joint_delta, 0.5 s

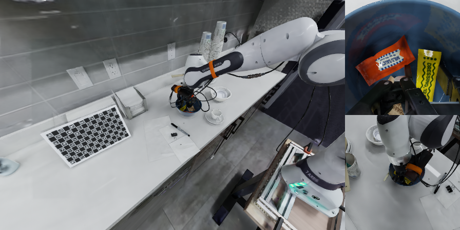R joints 11 40 -2 -90 13 129 80, 681 153 18, -4 17 -98, 98 21 0, 39. Camera 274 599 601, 51 -43 -74, -63 -78 1

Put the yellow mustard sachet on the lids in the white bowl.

R500496499494501503499474
